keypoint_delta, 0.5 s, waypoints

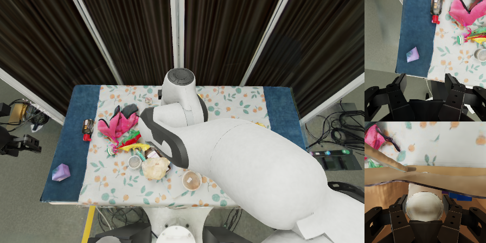R -65 732 296, -16 99 -3, 98 17 14, 56. L -494 579 158, -1 100 0, 99 1 15, 62. Camera 900, -2 92 40, 100 2 0

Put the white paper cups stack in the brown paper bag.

R499533500500500501500500501 L498500500498499499507501500
